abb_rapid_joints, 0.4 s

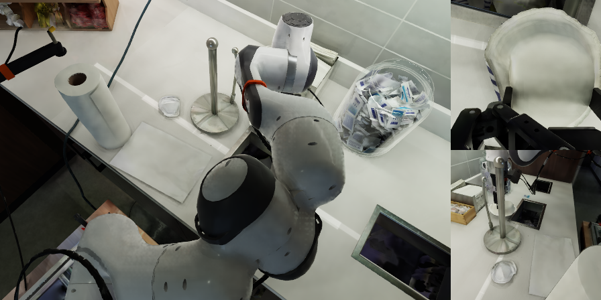R joints -51 54 70 -98 -54 111 17, 648 42 71, -3 3 -100, -26 96 3, 83. Camera 122 -180 853, 36 28 -89, 63 -78 1
MoveAbsJ [-51.1,53.6,70.5,-98.2,-53.7,110.8,17.1], vmax, fine, tool0;
g_MoveTo 82.9;

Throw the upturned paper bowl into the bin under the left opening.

MoveAbsJ [-71.3,51.7,80.1,-117.7,-59.3,115.6,-12.1], vmax, fine, tool0;
g_MoveTo 82.4;
